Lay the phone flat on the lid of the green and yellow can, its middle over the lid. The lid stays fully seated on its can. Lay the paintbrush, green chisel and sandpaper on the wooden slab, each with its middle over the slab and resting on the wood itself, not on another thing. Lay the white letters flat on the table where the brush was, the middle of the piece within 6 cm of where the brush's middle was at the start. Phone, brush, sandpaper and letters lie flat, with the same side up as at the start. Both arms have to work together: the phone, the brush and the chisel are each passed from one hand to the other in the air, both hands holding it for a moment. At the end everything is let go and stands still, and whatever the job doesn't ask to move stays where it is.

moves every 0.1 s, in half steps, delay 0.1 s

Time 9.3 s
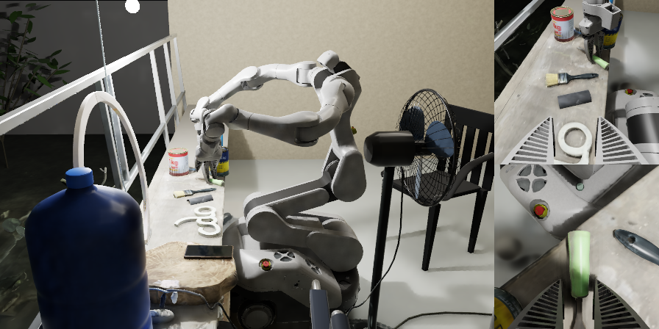C520 R453717781514599490440500420039e511598816 L455665689484575564597500524058e546587603

R501500498500500500493
R501500498500500500493
R499498502500500500493
R497498503500500500493
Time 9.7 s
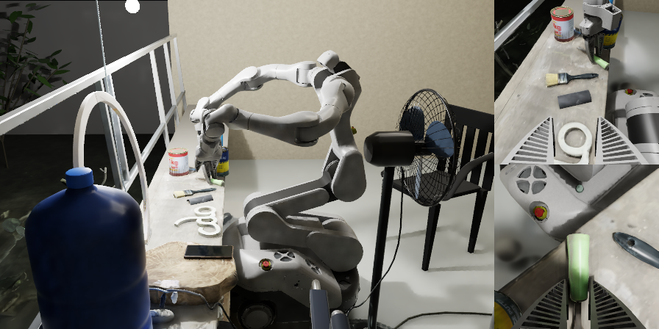C520 R454718780514598489440500420028e511598816 L455665689484575564597500524058e546587603

R500500500500500500493
R501500498500500500493
R500500500500500500495
R500500500500500500495
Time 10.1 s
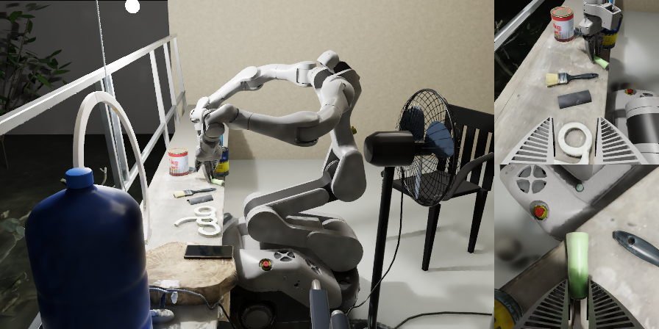C520 R454717780514598490440500420024e511598816 L455665689484575564597500524058e546587603

R500500500500500500507
hold
hold
hold
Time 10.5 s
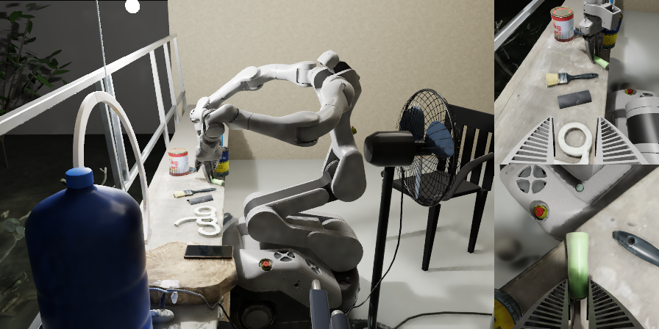C520 R454717780514598490440500420024e511598816 L455665689484575564597500524058e546587603

R500482494500500500490
R496464489
R489438464500506497490
R486422443501510493490
R482434432499512492490
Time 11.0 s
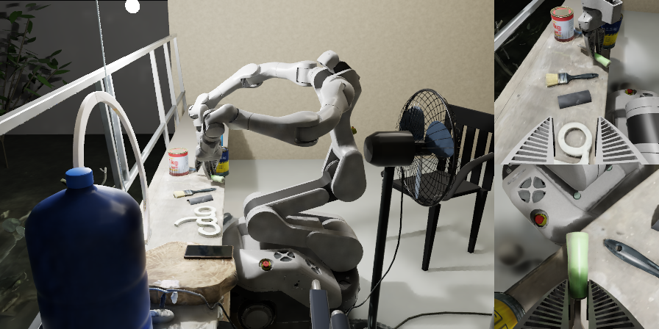C520 R454709775517598489438502422024e510595815 L455665689484575564597500524058e546587603

R484454436499514492490
R487466439501514490490
R494482461501510493490
R495486456502510494490e484494460
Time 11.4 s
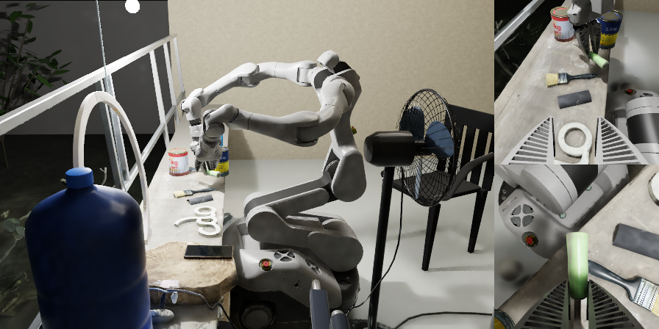C520 R451699762522597487431506428024e505594806 L455665689484575564597500524058e546587603

R496480444502514491490e480494446
R485470432502514491490
R488482458502508494490
R496488455503510497490
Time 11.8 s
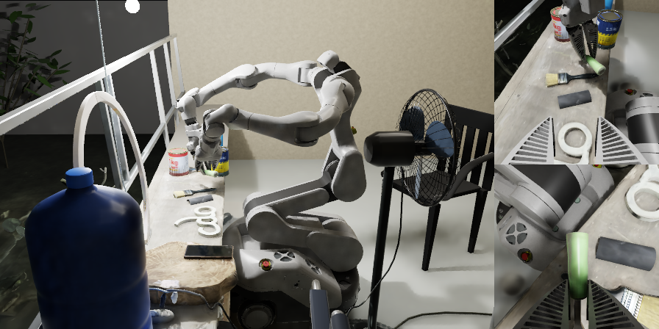C520 R450695752527595485425511434024e502593797 L455665689484575564597500524058e546587603

R498482443504514495490e488478458
R493472431502516494490
R485476453503508500490
R488476453503510503490
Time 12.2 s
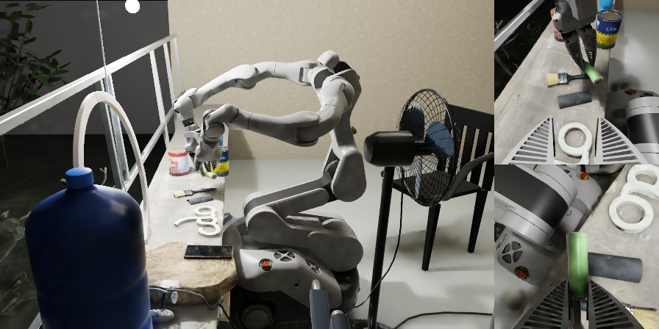C520 R450692741529594484420515442024e500591789 L455665689484575564597500524058e546587603

R493474441504516501490
R493470431504518501490
R495478454502512501490
R495478454502514507490
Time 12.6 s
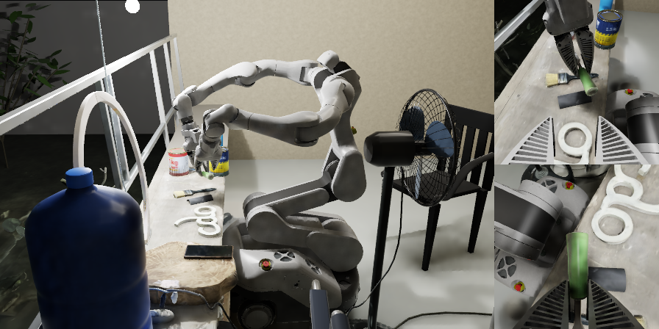C520 R449688730527595483414516451024e499586783 L455665689484575564597500524058e546587603

R496472444504520511490
R497466448507518511490
R496476468505512507490
R496480471501510508490
